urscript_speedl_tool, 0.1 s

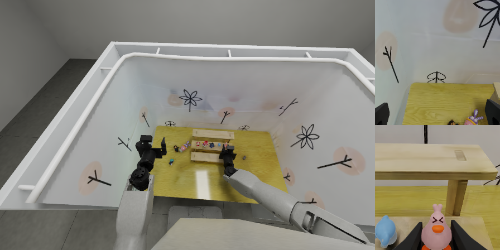R 263 866 374, 10 27 96, 100 -1 -10, 27. L -168 597 294, 5 33 94, 100 -1 -4, 89. Base. Head 0 58. Camera 988, -1 84 54, 100 1 0

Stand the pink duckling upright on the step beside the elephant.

speedl(in_tool([0.004, -0.010, 0.011, 0.05, 0.04, -0.03]), a=5) # right
rq_move(194) # right
speedl(in_tool([0.000, 0.000, 0.000, 0.00, 0.00, 0.00]), a=5) # left
rq_move(1) # left
set_base([0.000, 0.000, 0.00])
set_head([0.00, 0.00])
